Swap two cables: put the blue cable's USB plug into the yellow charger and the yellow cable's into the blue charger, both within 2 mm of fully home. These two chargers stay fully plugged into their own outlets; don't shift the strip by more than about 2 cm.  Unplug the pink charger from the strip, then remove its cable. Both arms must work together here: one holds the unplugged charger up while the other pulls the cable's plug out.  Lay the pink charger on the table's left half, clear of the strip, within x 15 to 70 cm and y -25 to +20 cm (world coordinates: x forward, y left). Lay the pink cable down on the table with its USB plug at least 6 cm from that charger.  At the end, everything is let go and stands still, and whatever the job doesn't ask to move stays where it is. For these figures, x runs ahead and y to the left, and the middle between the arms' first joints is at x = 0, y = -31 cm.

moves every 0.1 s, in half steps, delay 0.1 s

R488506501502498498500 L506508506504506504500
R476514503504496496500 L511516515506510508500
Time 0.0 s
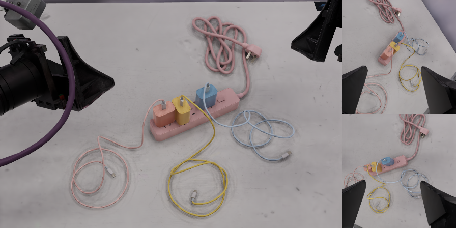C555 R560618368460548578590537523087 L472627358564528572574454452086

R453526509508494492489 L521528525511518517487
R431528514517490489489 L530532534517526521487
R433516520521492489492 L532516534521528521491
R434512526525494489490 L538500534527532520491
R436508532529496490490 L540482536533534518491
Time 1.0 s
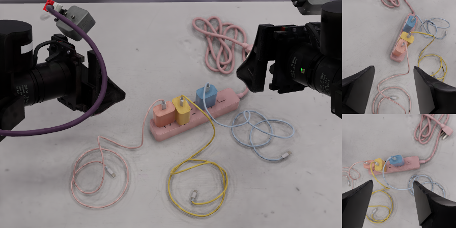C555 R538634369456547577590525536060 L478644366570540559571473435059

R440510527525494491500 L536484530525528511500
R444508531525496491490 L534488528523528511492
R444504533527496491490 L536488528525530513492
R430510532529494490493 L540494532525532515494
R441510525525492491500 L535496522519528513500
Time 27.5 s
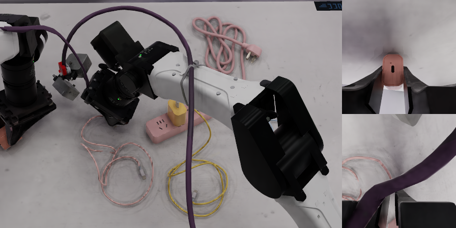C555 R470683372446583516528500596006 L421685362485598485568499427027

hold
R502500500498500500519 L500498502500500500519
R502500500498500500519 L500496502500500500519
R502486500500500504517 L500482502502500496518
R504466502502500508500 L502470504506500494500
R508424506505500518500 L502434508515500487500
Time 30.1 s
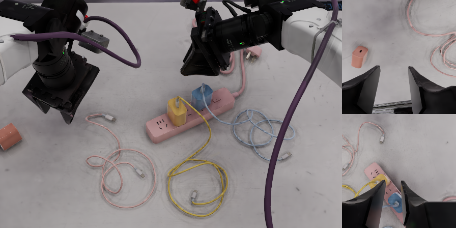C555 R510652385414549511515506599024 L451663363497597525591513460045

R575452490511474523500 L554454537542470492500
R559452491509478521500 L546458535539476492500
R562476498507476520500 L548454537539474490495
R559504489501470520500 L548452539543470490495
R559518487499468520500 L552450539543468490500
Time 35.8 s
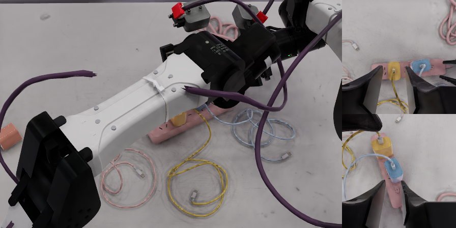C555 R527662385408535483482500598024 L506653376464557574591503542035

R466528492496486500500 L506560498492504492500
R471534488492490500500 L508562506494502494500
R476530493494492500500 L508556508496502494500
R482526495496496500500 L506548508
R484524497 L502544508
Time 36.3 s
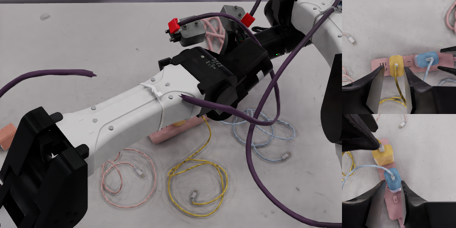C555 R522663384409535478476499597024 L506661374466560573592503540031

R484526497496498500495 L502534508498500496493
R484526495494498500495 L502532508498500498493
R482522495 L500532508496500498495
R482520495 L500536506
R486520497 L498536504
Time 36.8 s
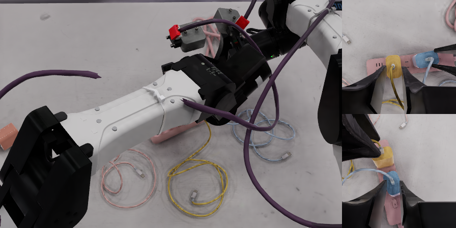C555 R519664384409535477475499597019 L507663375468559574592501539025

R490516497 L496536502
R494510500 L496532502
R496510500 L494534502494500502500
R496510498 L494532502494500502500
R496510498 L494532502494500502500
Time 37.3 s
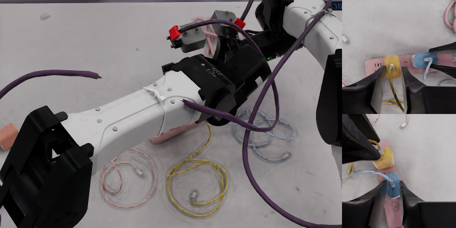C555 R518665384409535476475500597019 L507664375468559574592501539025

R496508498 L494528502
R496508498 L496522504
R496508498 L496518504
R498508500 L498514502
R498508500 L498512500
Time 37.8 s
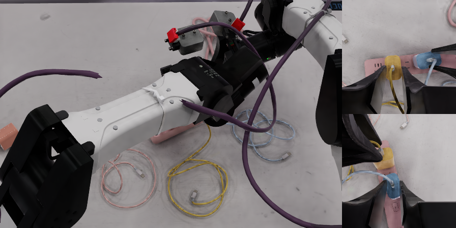C555 R518665383409535476475500597019 L507666375468561573592501539025

R498508500 L500512500
R498506500 L500512500
L500512498
L500508500
hold
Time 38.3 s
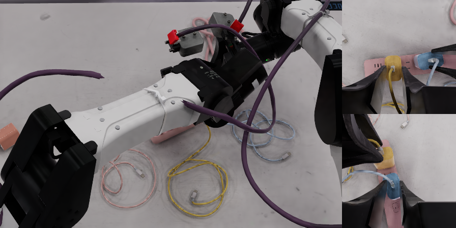C555 R518667383410535476475501597019 L507668375468561572592502539025

hold
hold
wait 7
R500500500500502500481 L500498500500500500475
R500500500500502500481 L500496500500500500475
R500498500502500500489 L500496500500500500485
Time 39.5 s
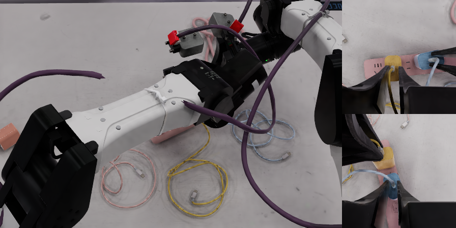C555 R518667383409534476475502597009 L506668375467561572592503539010

R502496500504500496494 L504496500502500496495
R502496498504498496494 L504496500502500496495
R502496498504498496494 L504498500500500496495
R502496498 L504498500
L504498500
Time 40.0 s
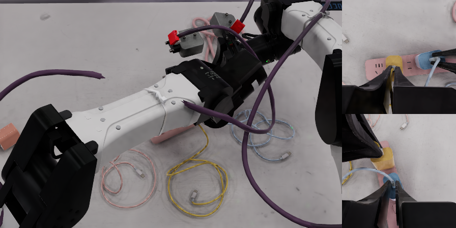C555 R518667383409533476476503597007 L506668375467561572592503539005

L504498500
L504498500
L502498500
L504496500
hold
R502498502
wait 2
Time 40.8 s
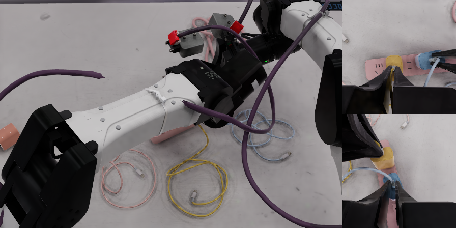C555 R518667383409534476475501597007 L506668375467561572592503539005

R502498502
hold
hold
hold
hold
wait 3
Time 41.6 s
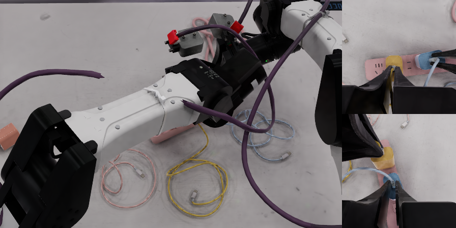C555 R518667383409535476475501597007 L506668375468561572592503539005

R504510500498502498493
R506522500496500494493 L500496500502498500495
R510534501497500490493 L502492502
R512544499497500486493 L502490504504498498495
R514550499495500486493 L502478508508498498495
R514556497495500484494 L503468514512496499495
R514554495493500484494 L505456518516496497495
R514554495493500484494 L505448524520496495495
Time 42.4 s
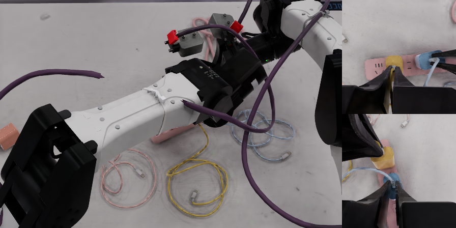C555 R518667383410536476475501597007 L506668375468562572592502539005

R514554495495500484494 L505440526522494495495
R514554495495500484494 L504438528522494495495
R514554495495498484494 L506434530524494493495
R514554495493498486494 L506428532526494493495
R514554495493498486494 L506424532528494494495
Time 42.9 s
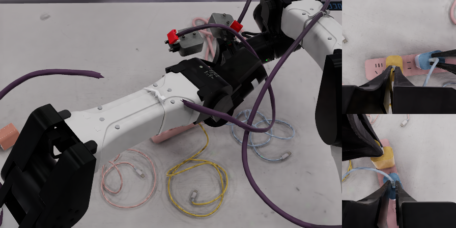C555 R518667383410536476475501597007 L507668375468561572592502539005

R512554497495498486494 L508418535530492494495
R512554497495500488494 L506414536530492494495
R510554495495500488494 L504414536530492494495
R510556495493500488494 L504416536530492494495
R510554493493500488494 L500426532528492496495
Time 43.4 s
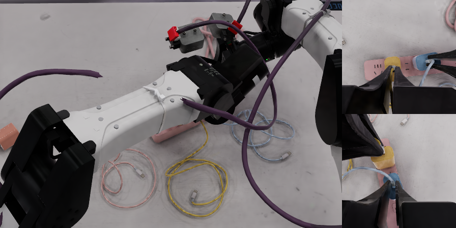C555 R518667383410538476475501597007 L508665377470560574592497539005

R510554493493500488494 L485450517518492505495
R510554493493500488494 L479462511514492509495
R510554493493498488494 L480464507511492511495
R510554493493498488494 L480468505511494511495
R510554493493498488494 L480476503508494508495
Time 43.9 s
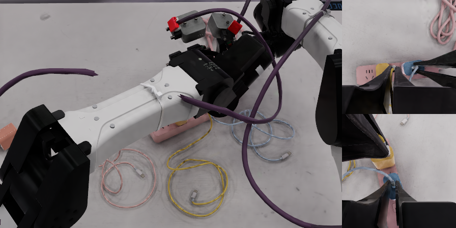C555 R518667383410538476475501597007 L510659380471555578591490540005

R510554495493498490494 L482488499504496508495
R510554495493498490494 L486498497500498508495
R510554497495498490494 L492504496498500506495
R510554497495500490494 L496506498
R510552497495500490494 L500504498
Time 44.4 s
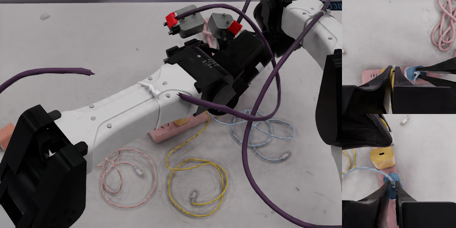C555 R518667383410538476475501597007 L508656381467551579590492542005

R510554495493500490494 L502504498
R510554493493500490494 L502504500
R510552493493500490494 L502504500
R510552493493500490494 L502504500
R510552493493498490494 L504504500
R510552493493498490494 L502504500
R510554493493500490494 L502504500
R510552495493500490494 L502504500
R510554495493500490494 L504504500
R510554493493498490494 L504504500
R510552493493498490494 L504504500
R510552493493500490494
R510552495493500490494
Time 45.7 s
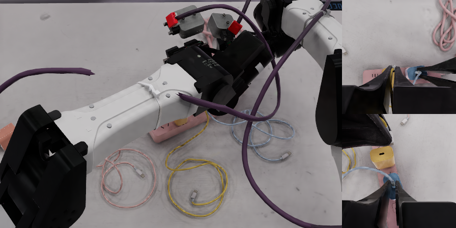C555 R518667383410538476475501597007 L507656380467551579590493542005

R510550495495500490494 L502508498490502501495
R510546495495498490494 L500514494482502505495
R510542497497498490494 L499522490473502509495
R510538497497498488494 L493546486465502514495
R508530498498498492494 L485580481463502520495
R504522500500500494494 L481598483467500522495
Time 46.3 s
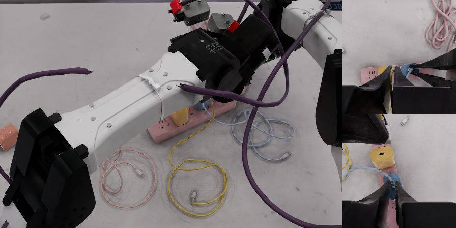C555 R518667383410538476475501597007 L510652381470556577591493540005

R502514502500500498494 L477598485473498520495
R500506502500500500494 L482586491479498517495
R500502500 L486578491481498513495
R500502500 L489574489481500511495
R500500502502500500494 L489578485477500511495
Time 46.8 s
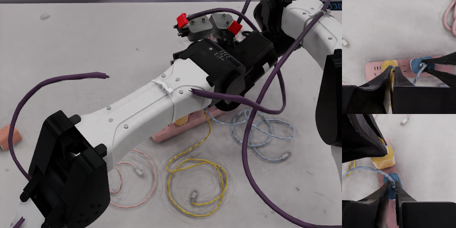C555 R518667383411538476475501597007 L509663378465562571592506540005

R498496502502500502494 L487580483475502511495
R498490504502500504494 L485586481473502513495
R496484504502500506494 L485584481473504513495
R494474506503502510494 L485584481473502513495
R492462506503502514494 L485582481475502513495
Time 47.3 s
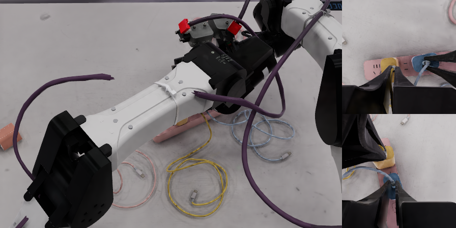C555 R518667383411539476474500597007 L509667378465564568592509538005

R488454507503502518494 L485582481475502513495
R486446507503502522494 L485582481477500511495
R484440507505502522494 L485582479477500511495
R484442507503502524494 L485582479477500511495
R482436507503502526494 L483582479475500513495
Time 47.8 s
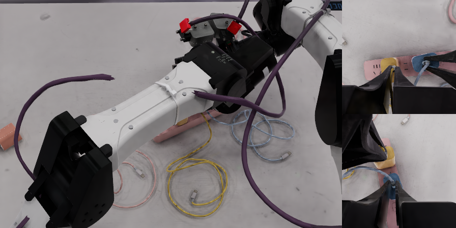C555 R518667383411539476474500596007 L509667378466564568592509538005

R479432509504504528494 L483582479475500513495
R477428509504504530494 L483582479477500513495
R482440505500504528494 L485582481477500511495
R484444503501504526494 L485580481477500511495
R484446503501504524494 L485580483479500511495
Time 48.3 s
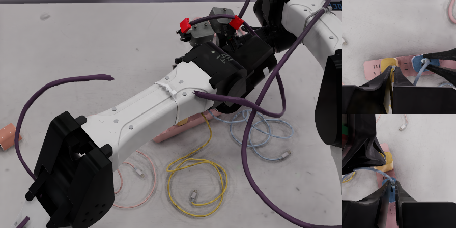C555 R517663384410536476474498596007 L509667378466564568592510538005

R486448505503502522494 L485578483479500511495
R486448503501502522494 L485580483479500511495
R488448503501502522494 L483580481477500511495
R488454501501504522494 L483580481477500513495
R488460499499504520494 L483580481477500513495
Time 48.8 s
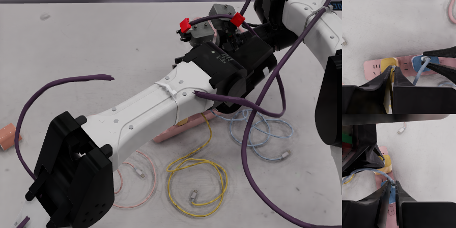C555 R517661384409534477474496596007 L509667378466564568592510538005

R492466500499502516494 L483580481477500513495
R494470500499502512494 L485578481479500511495
R496478502500502508494 L485578481479500511495
R496482500500502506494 L485580483479500511495
R496486500 L483580481477500511495
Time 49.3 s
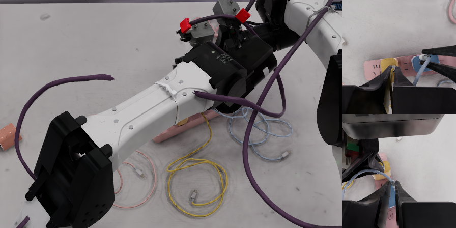C555 R516658385407528478475495597007 L509667378466564568592510538005

R496490498 L483580481477500513495
R496496496 L483580481477500513495
R496500494 L483580481477500513495
R498502494 L485578481479500511495
R500502496 L485578481479500511495
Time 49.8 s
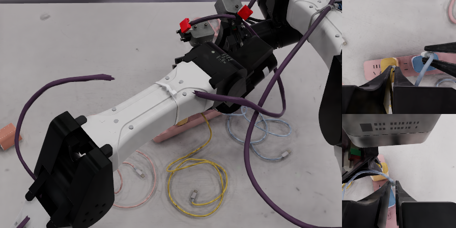C555 R516657385406527479476493597007 L509667378466564568592510538005

R500502496 L485578481479500511495
R500502496 L483580481477500511495
R500502496 L483580481477500513495
L483580481477500513495
L483580481477500511495
L485578481479500511495
L491550489486500507495
L496522496494500504495
L500496502500500500495
R502502498500510500494 L494488498500506498495
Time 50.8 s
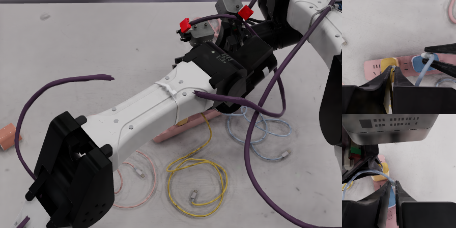C555 R516657385406527479477494597007 L509667378465564568592510537005

R502506498500520500494 L488480491498512500495
R504506502502534500494 L473466482500524498495
R503492526514544501494 L465450478500532496495
R497496546520552499494 L469448484505542490495
R495512552520560497494 L484444499509550486495
